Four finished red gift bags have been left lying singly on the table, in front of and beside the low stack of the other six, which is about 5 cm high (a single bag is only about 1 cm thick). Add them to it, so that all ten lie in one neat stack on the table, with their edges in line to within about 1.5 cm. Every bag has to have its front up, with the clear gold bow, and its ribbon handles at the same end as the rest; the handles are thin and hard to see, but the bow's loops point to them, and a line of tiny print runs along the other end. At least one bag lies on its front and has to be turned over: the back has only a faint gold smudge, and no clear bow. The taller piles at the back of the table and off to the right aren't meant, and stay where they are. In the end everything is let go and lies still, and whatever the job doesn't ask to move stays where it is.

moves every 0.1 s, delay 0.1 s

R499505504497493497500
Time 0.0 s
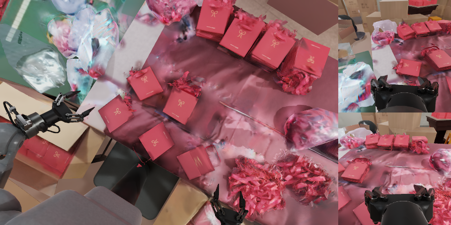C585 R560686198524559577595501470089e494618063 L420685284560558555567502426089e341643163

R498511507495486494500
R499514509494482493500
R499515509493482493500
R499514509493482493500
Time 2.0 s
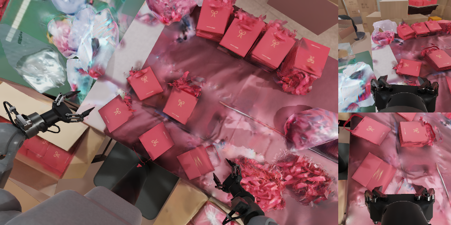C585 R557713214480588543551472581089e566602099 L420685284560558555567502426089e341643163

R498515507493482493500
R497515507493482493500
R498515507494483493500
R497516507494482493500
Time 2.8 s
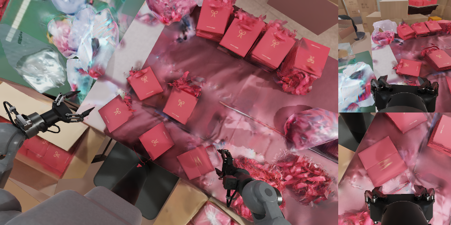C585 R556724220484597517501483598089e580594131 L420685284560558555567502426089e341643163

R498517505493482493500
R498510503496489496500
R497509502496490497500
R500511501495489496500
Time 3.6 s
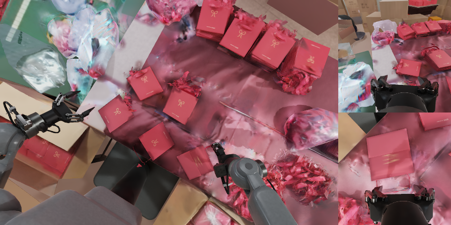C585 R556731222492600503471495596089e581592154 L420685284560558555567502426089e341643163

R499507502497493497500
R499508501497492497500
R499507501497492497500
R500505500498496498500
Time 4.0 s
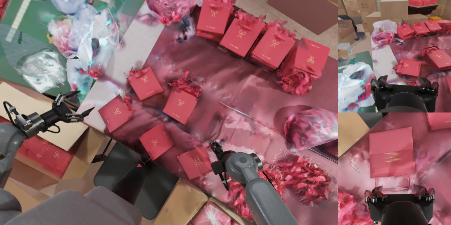C585 R556734223496600499462500592089e581593159 L420685284560558555567502426089e341643163

R499502500
R500501499
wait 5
R499503499
R499506499500499500500
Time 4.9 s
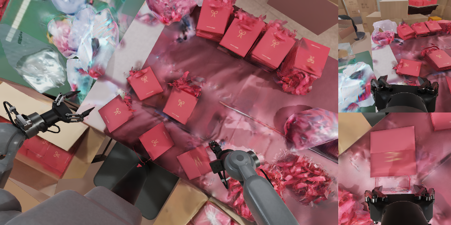C585 R556734223497600498461501592089e581593161 L420685284560558555567502426089e341643163

R499505499
R499505499
R498506499
R498505499
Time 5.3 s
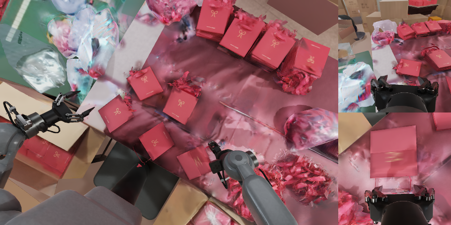C585 R555737222497600498460501592089e580594162 L420685284560558555567502426089e341643163

R498504499
R499503500
R499504500
R500504500
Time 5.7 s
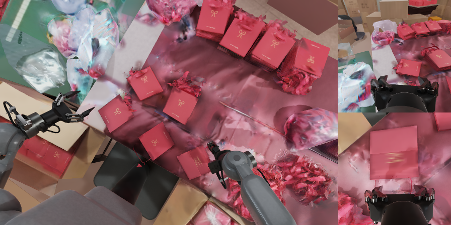C585 R555738222497600498460501592089e580595163 L420685284560558555567502426089e341643163

R500504500
R500504501
R500504501
R500504501
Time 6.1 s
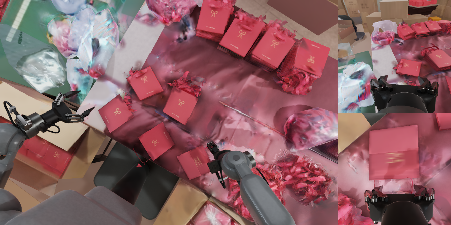C585 R555740222497600498460501592089e580595163 L420685284560558555567502426089e341643163

R500504501
R500504501
R500500500
R500500500
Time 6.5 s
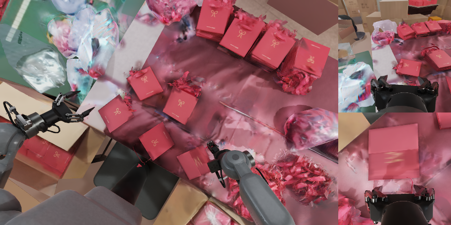C585 R555740222497600498460501592090e580596164 L420685284560558555567502426089e341643163

R500499500
hold
R493497497
R485495494500501501500
R479496495501495499500
R479498498502488496500
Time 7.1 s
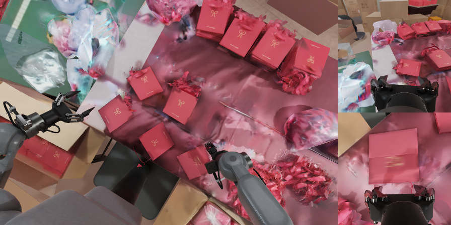C585 R551739221498600498459501591090e580595165 L420685284560558555567502426089e341643163

R476499499503483496500
R475499500503481497500
R476499498503481497500
R476498497503481497500
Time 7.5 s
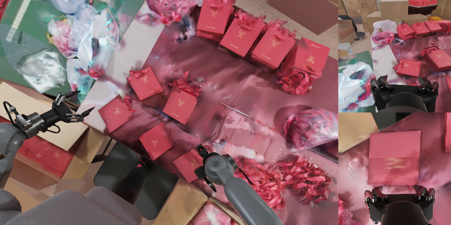C585 R543739221504600503438501578090e579595168 L420685284560558555567502426089e341643163

R476499494503480497500
R476499494503480497500
R476499492503481498500
R477499491504481499500
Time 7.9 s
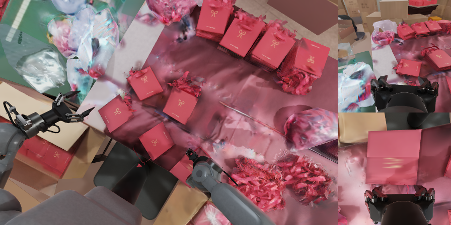C585 R534739219508599509419501558090e578594173 L420685284560558555567502426089e341643163

R480499489503482499500
R482499488503484499500
R490492497502491500500
R497485504
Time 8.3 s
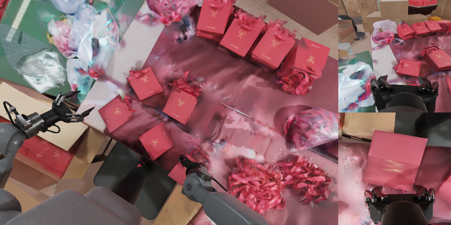C585 R528739215506599514408500540090e578591174 L420685284560558555567502426089e341643163

R503465511
R504450511
R502463510
R502485509
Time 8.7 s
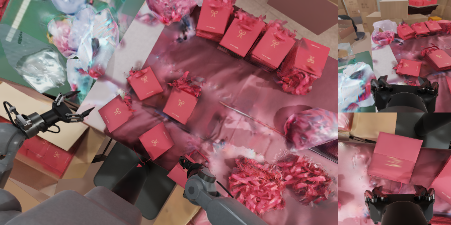C585 R529725218506599514408500540090e578585170 L420685284560558555567502426089e341643163

R500498502
hold
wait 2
R496498500499508502500
R492497498499516504500
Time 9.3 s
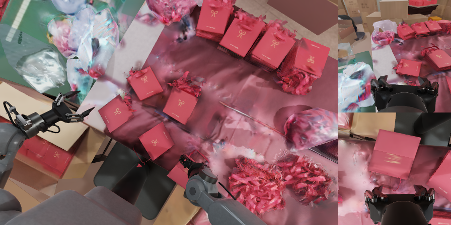C585 R529724218506599513410499544090e578584168 L420685284560558555567502426089e341643163

R490497499500519505500
R489498498499519505500
R489498498499519505500
R489498499499519505500
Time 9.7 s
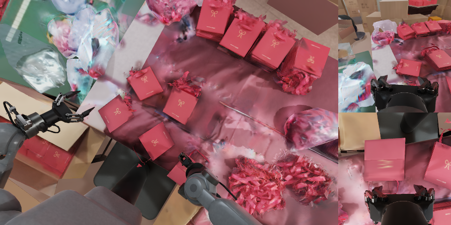C585 R525723218503599511426494567090e579587165 L420685284560558555567502426089e341643163

R489498497499519505500
R489498498499519505500
R488499497499519505500
R489500498499519505500
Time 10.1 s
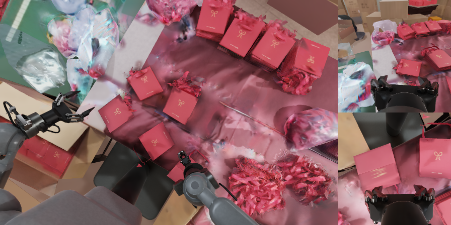C585 R522722217499600510449491585090e580591162 L420685284560558555567502426089e341643163

R488500498499519506500
R489500498499519505500
R489501498499519505500
R487502498499519505500
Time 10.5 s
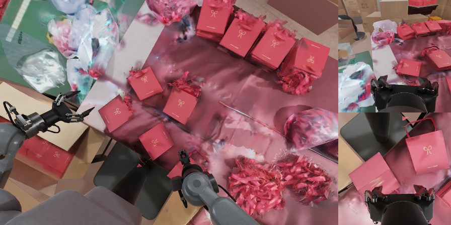C585 R517722216495599509475490596090e581595159 L420685284560558555567502426089e341643163

R489503498499519505500
R488504497499519506500
R490504497499518505500
R491504497499516504500
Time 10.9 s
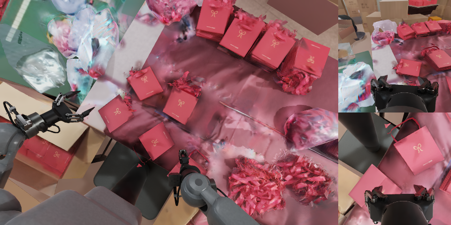C585 R514724216491599510502491600090e581600157 L420685284560558555567502426089e341643163

R492504498499513504500
R493504498499512504500
R496505499499514503500e497471529
R498506500499516502500e496475529
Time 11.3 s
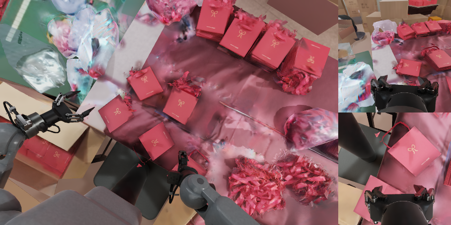C585 R510725215486598511524493597090e581600158 L420685284560558555567502426089e341643163

R498507500499517502500
R496508498499517503500
R497505498499510502500
R497505497499509503500
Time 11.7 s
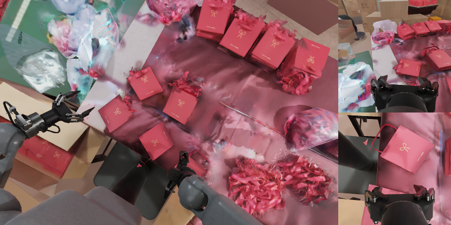C585 R508727215484598513544496590090e580596163 L420685284560558555567502426089e341643163

R498506500499512503500e499499505
R497507498499513503500e499497508
R499506499499511502500
R497506499499512502500
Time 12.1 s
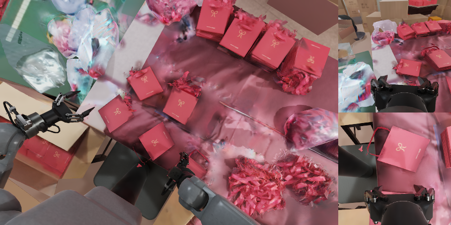C585 R507729215482597515559499581090e580597164 L420685284560558555567502426089e341643163

R497506499499513503500e499503503
R497504498499507502500e499497506
R502502499
hold
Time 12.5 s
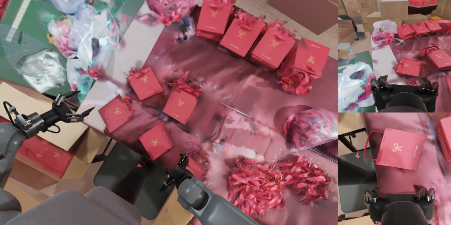C585 R506731214481597516568501574090e580598164 L420685284560558555567502426089e341643163

hold
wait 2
R501511500
R500522500
R499523498
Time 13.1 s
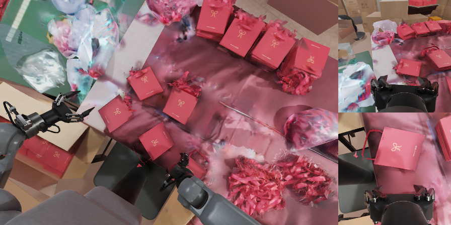C585 R507734215482597516568500574090e580599167 L420685284560558555567502426089e341642163

R498517497e493497526 Le489488505
R504509494501500500500e495487521 Le486485506
R512503490 L500502498
R514500483500495498500
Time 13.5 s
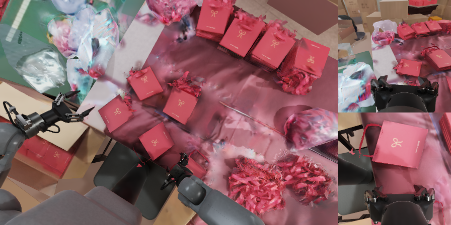C585 R508739213482597517567500574090e578597172 L420685284560558555567502426089e338639164

R512499480500491499500
R513499479500489499500e498478504 Le486483507
R515500479499489498500e496477508 Le483480509
R518500479499489498500 L499502498
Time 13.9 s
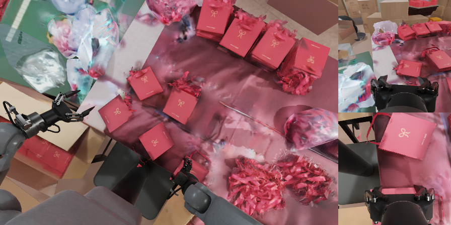C585 R513739205482597514556499583090e578591171 L420685284560558556567502426089e336637165

R518500480499490498500
R522500482500495498500 L508509497
R523500486502499499500 L516519493e489490512
R521500488 L523525489499503500500e485491519
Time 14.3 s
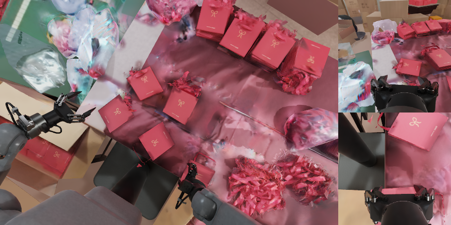C585 R520739199482597513547497588090e578586169 L422688283559557557567503426089e334636167

R518501490 L524528485498506501500
R511500495 L514517492499503501500
R502495500 L514516493498505502500
R495489503 L519522491498509503500e485497535
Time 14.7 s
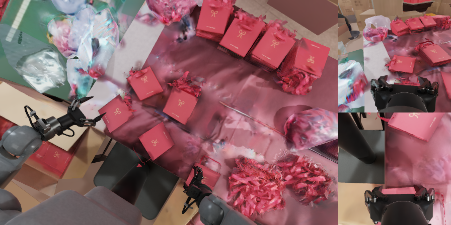C585 R525739196483598514548496588090e579583165 L430696279562560551562502422089e331635174

R492488503 L518521491498509502500e485496536
R493478503 L516520491498508502500
R494468503 L517520491498508502500
R494462505 L517521491498509503500
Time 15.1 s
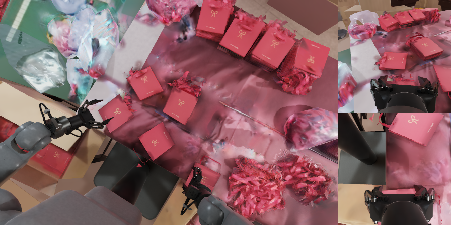C585 R523731197482598513548497588090e578578163 L437704275566563541551502414089e327636186

R492473514 L518521485498510503500e492498536
R489484522502501501500 L520521479498511503500e493496537
R489492520 L515517481498509503500
R488494517501505505500 L513513479498508504500
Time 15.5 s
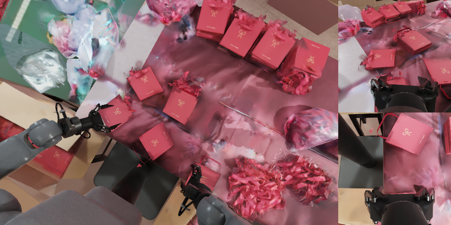C585 R520723203482597515549496587090e577573160 L445712268568567529538502408089e326637198

R487494518501510508500 L515511473498508505500
R491495518501510507500 L514507474498507503500
R490495518501511509500 L513504473497505504500e499498523
R487495522502514511500 L512506470497504507500e501500525
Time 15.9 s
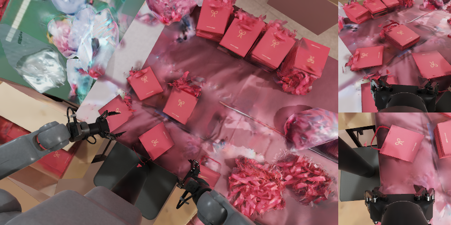C585 R515721210474595518561501580090e578575158 L449716259565573521530501404089e326638205

R488496524503516511500 L513502469497503507500
R487496524502515512500 L511501474498501507500
R487497523502515512500 L509500478498500506500
R488497524502515512500 L506502477498502506500
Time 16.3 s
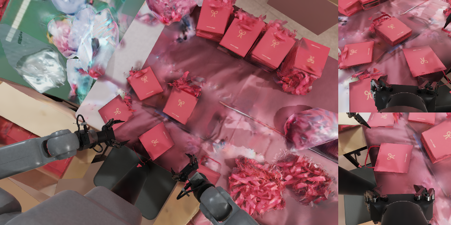C585 R510719220464589528575510565090e580581154 L454717249558579518528501404089e329638220

R487498522502516512500 L505503477498502507500e515482572
R488498523502515511500 L504504478498501507500e522488565
R487499522501515512500 L503503479498501507500
R488499523502515512500 L503504479498500507500
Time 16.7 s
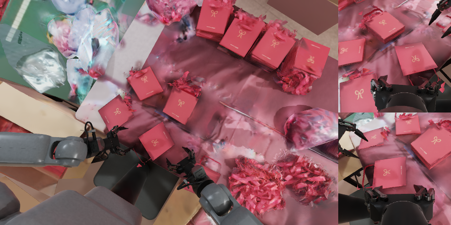C585 R504717229456581539585523548090e581587153 L457718240551585515527501404089e336634245

R489499522502515511500 L503505481498500507500
R487499521501515512500 L502506481498500508500e533507536
R487499522501515512500 L501509483498499508500e534510530
R487501521501515511500 L502511484498499507500
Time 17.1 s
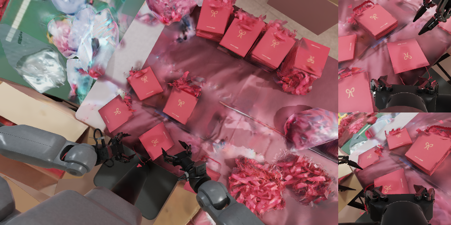C585 R500716239454573551589536529090e581595154 L461720232543589512526500403089e348638258

R487505520501514512500e500526506 L500515484498499508500
R487509519501514512500e499529507 L500515483498499509500e534517515
R494516511501514511500 L499519486498499510500e535516514
R496519503501512510500 L498521490498498509500
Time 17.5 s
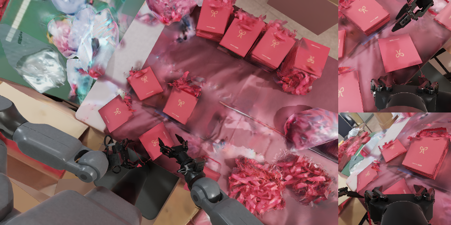C585 R496718248455563563586549513090e581604156 L463725225534593509525500403089e361645265

R499517498500508507500 L496519495499498507500
R500514496500505505500 L494516496499498506500e518501509
R502512496500504504500 L493514496499498506500e519497513
R503512495499504503500 L493512500500499505500
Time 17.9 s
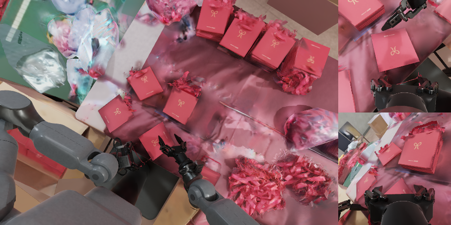C585 R497724247455559567583556505090e581610156 L465730223528596508526501403089e371648268

R502509497500503502500 L493511499499498505500
R501506498500502502500 L492510498499498505500e513494510
R501506497500502501500 L494508499499498504500e516490514
R501505498500502501500 L492508501500499504500
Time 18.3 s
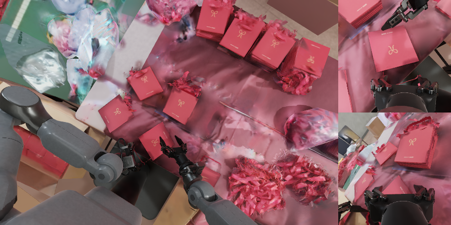C585 R498726246457558569581558502090e580613155 L465732222525597507526500403089e377647271

R501506498500502502500 L492508500500498504500
R502506499 L492508499499498504500e512492509
R501504499 L492506500499498503500e514487513
L491504503
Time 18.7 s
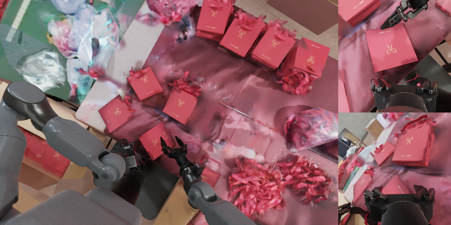C585 R498729245457558569581559501090e580614155 L466734221523597506525500403089e382645275

L491504501
L491503500
L492503501
L491503501500498502500
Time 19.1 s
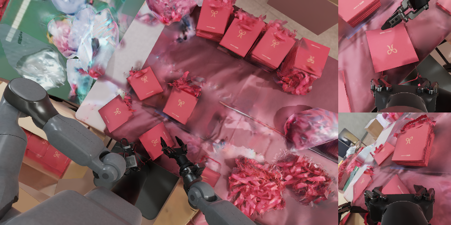C585 R498729245457558569581559501090e580614155 L465734222523597506526500403089e384644276

L494502500
L496502499
L498501499
hold
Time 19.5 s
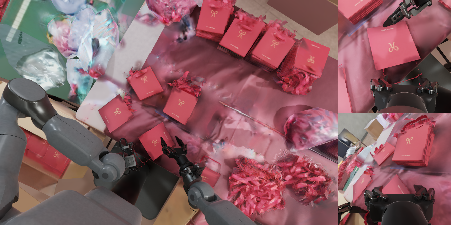C585 R498728245457558569581559501090e580614155 L464735222522597507527501404089e384643276

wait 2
L499502500
L500504500
L500506501e513491509
L501506501e517488512
L501505503
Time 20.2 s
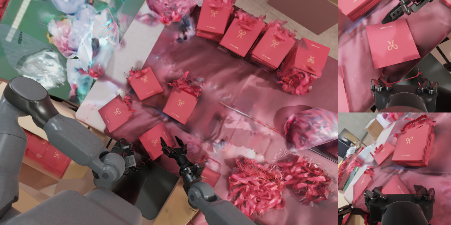C585 R498728245457558569581559501090e580614155 L463737221522597507527500404089e385642277

L500505502
L501504502
L501504501e513491507
L501504501e515490509
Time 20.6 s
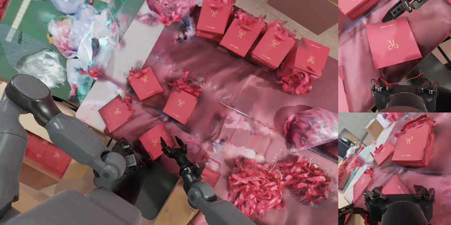C585 R498728245457558569581559501090e580614155 L463738221522597507527501404090e388640279

L501504502
L500500500
hold
L500499500
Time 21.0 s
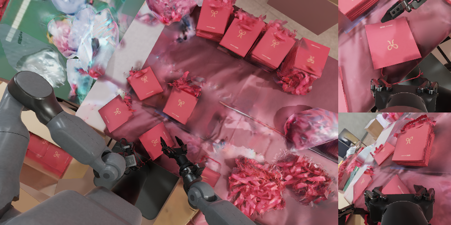C585 R498728245457558569581559501090e580614155 L463738221522597507527501404090e391638281

hold
hold
R500503500
R500506500500501500500
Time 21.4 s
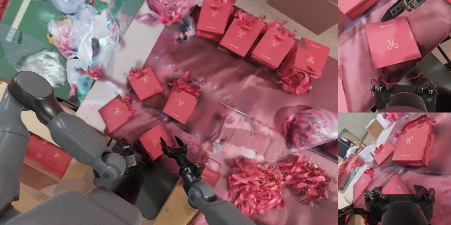C585 R498728245457557570580559501090e580615155 L463738221521597507527501404090e391638281

R501506500
R501506499
R502507500
R502506500
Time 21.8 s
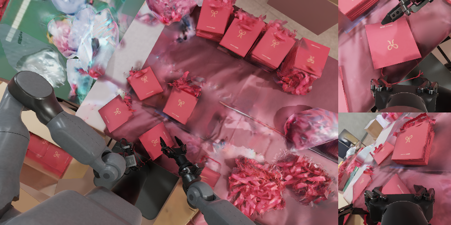C585 R498731245457557570580560500090e580616156 L463738221521597507527501404090e391638281

R501505500
R501504501
R502505500
R502505500
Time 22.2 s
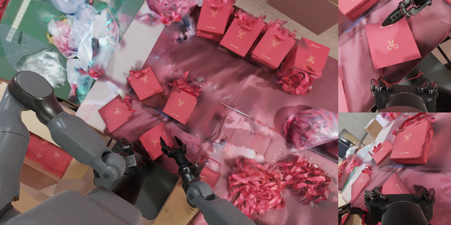C585 R498732245457557570580560500090e579617157 L463738221522597507527501404090e391638281

R502505500
R501505500
R500500500
R500500500500500500500
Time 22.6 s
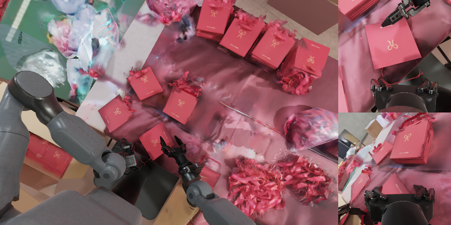C585 R498732246457557570580560501090e579617158 L463738221522597507527501404090e391638281

hold
R502501500
R502501500
R502501500
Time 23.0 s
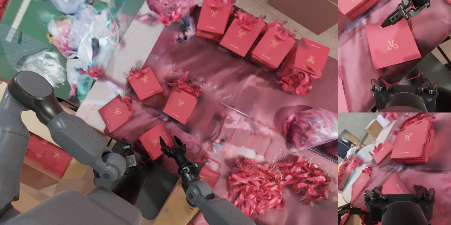C585 R497732246457557570580560501090e579617158 L463738221521597507527501404090e391638281

R500500497 L504499504
R498499494499500499500 L508497507
R497499490 L509498512500503498500
R497499489 L506499514500507497500e502480510
R500500487 L501501518501510497500e501473513
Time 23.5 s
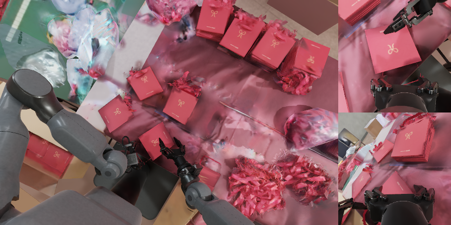C585 R496732243457557570581559501090e579617156 L466737224524597504522499402090e391634283

R500500486 L501500519502513496500
R501501485 L498501520502514496500
R501501485 L497501519501514496500
R500501485 L498501520501514496500e503466511
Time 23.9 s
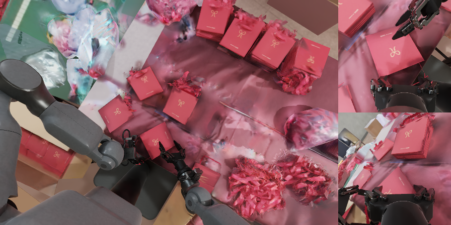C585 R497732238457557570581559501090e580617153 L466737230531595500501500400090e390624287

R499500485e500501484 L500501519501514496500e510464511
R498500485e500502484 L501501520501515496500
R498501485 L500501519500515496500
R495500486 L500501521500515497500
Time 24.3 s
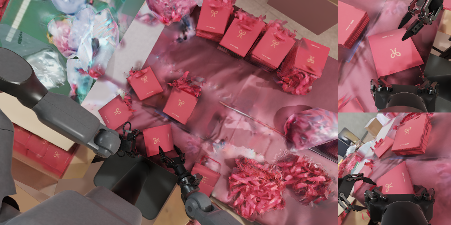C585 R496732233457557570581559501090e580617149 L467737236536593492479500402090e391612290

R492501485 L501501521501515497500e510473505
R487501485 L502501522501516499500e517473505
R485501486 L500501521501517501500
R488500490e498507491 L502501517502510500500
